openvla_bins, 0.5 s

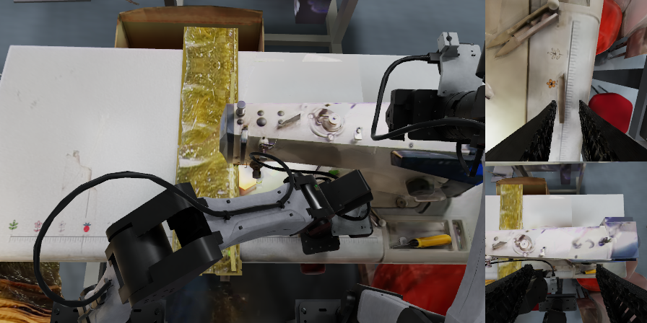R 266 -66 609, -3 -9 100, 100 3 3, 93. L 159 148 824, 28 38 88, 10 90 -42, 34. Camera 845, 4 -39 -92

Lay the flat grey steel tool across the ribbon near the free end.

128 128 128 128 128 128 254 128 128 128 128 128 128 94
